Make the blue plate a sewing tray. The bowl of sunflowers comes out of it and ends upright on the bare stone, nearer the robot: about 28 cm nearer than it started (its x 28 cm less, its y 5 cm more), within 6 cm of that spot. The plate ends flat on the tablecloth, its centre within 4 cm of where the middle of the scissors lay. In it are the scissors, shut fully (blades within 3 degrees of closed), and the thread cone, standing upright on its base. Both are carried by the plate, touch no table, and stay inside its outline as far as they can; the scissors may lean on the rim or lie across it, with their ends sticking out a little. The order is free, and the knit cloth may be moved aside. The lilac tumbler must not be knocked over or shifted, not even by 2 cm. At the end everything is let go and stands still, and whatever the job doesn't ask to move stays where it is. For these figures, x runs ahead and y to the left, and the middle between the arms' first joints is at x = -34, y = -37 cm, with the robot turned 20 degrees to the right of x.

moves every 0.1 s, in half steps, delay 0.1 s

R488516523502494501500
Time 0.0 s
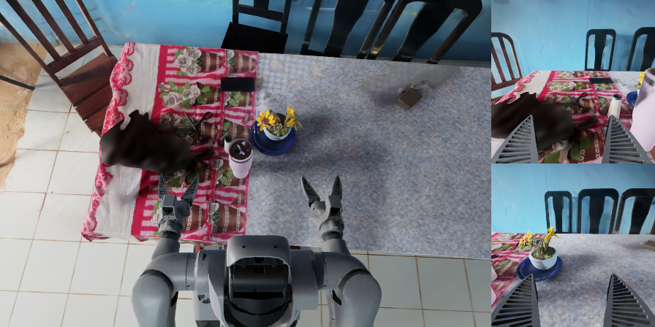C569 R573786343500538593600500501119e553734184 L445784343501539592600501498119e444730181

R476530547504490501500
R473532556504488499500
R470530560504486499500
R469532561506486500500
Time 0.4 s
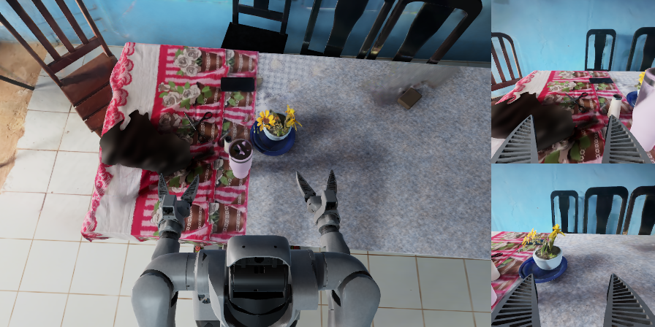C569 R569792350493536593600500507119e556744189 L445784343501539592600501498119e444730181

R474532561506488500500
R472530560506488500500
R469528563506486500500
R469528561506486500500
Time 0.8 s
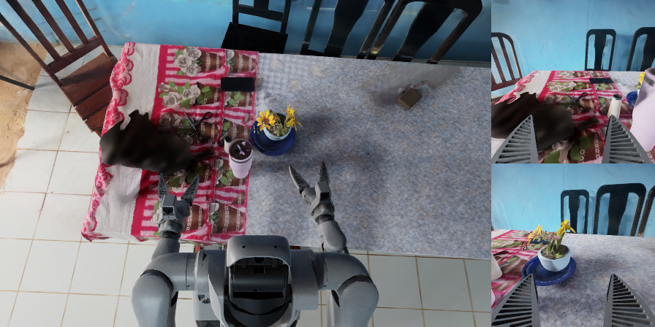C569 R564800361486534593599500515119e560757199 L445784343501539592600501498119e444730181

R469528561506486502500
R467528563506486502500
R467526561506486500500
R467526561506486500500
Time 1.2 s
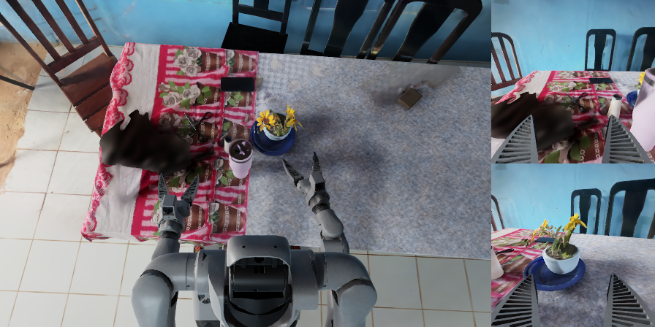C569 R558807372477531592597500525119e564766210 L445784343501539592600501498119e444730181

R469528561506488502500
R473524556506488502500
R481512538504492501500
R483508532504494499500
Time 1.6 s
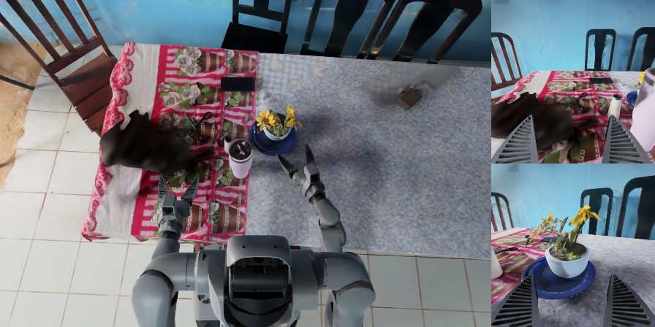C569 R553813382469529591595499532119e567773221 L445784343501539592600501498119e444730181

R482512530504494501500
R484512529502494501500
R487508525503494499500
R489504520503494499500
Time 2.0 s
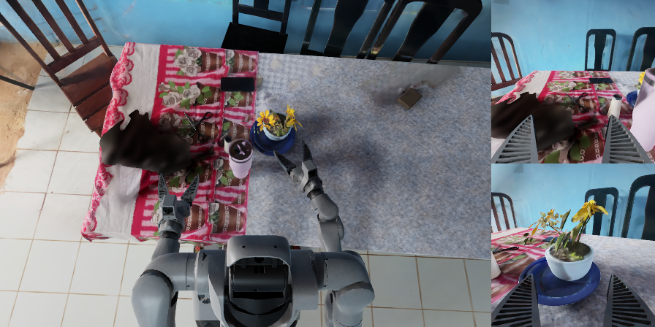C569 R550816388466527590593499535119e568775227 L445784343501539592600501498119e444730181

R491504516
R491502514
R492502512502496501500
R494502513
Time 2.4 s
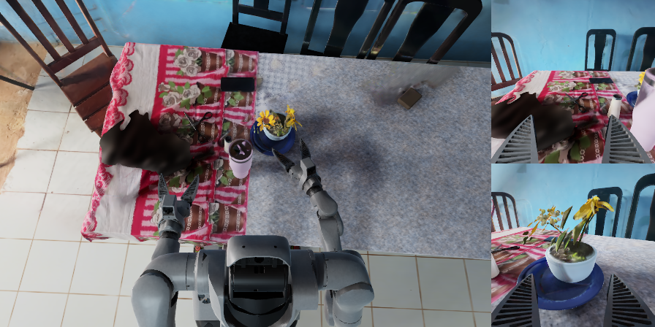C569 R549818390464527589593499538119e569777230 L445784343501539592600501498119e444730181

R494502513
R492502512
R494500506
R497498503
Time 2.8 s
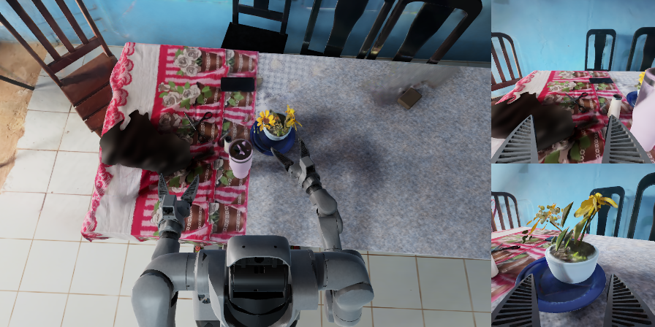C569 R548819392463527589592499539119e569777232 L445784343501539592600501498119e444730181

R497496503
R497496503
R497498501
R499498502
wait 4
R489506528
R478510554
